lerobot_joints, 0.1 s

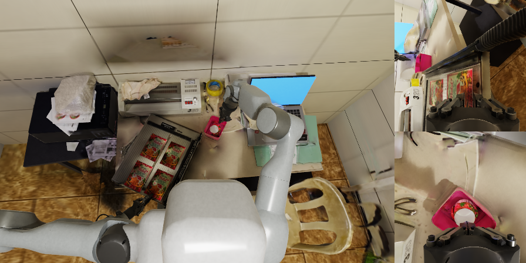R joints 47 76 -129 60 -113 -7 54, 587 -152 109, -5 20 -98, -96 -28 -1, 0. L joints 121 5 0 -122 35 20 -42, 188 218 59, 62 -58 -52, -50 22 -84, 18. Camera 41 -11 1234, 40 -1 -92, -1 -100 1
{"right_j1.pos": 46.9, "right_j2.pos": 75.8, "right_j3.pos": -129.4, "right_j4.pos": 59.6, "right_j5.pos": -112.7, "right_j6.pos": -7.4, "right_j7.pos": 53.7, "right_grip.pos": 0, "left_j1.pos": 120.9, "left_j2.pos": 5.3, "left_j3.pos": -0.3, "left_j4.pos": -122.5, "left_j5.pos": 35.0, "left_j6.pos": 19.8, "left_j7.pos": -41.9, "left_grip.pos": 20}

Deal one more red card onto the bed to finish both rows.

{"right_j1.pos": 46.9, "right_j2.pos": 75.8, "right_j3.pos": -129.4, "right_j4.pos": 59.6, "right_j5.pos": -112.7, "right_j6.pos": -7.4, "right_j7.pos": 53.7, "right_grip.pos": 0, "left_j1.pos": 121.0, "left_j2.pos": 5.2, "left_j3.pos": -0.4, "left_j4.pos": -122.6, "left_j5.pos": 35.1, "left_j6.pos": 20.2, "left_j7.pos": -41.6, "left_grip.pos": 25}
